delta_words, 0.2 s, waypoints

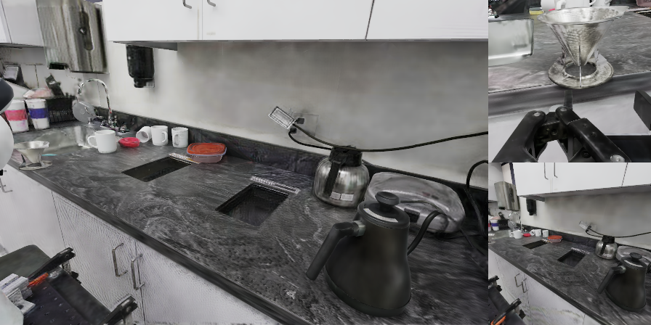R -824 360 773, 64 22 74, 75 5 -66, 64. Camera 379, 2 35 94, 100 -6 0

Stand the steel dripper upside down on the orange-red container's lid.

R left 4 down 4 away 8 tipnear 1 cw 1 tipright 3 close 1
